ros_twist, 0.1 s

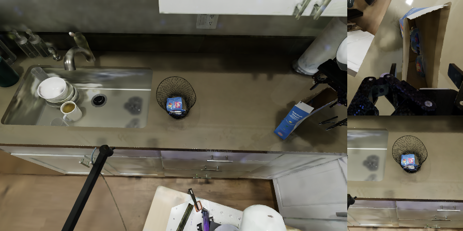R 567 -183 235, -3 -1 -100, 71 70 -3, 85. Camera 41 236 813, 45 14 -88, 29 -96 0

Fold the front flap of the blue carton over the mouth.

twist: {linear: {x: 0.001, y: 0.001, z: -0.028}, angular: {x: 0.00, y: 0.00, z: 0.00}}
gripper: {position: 0.069}
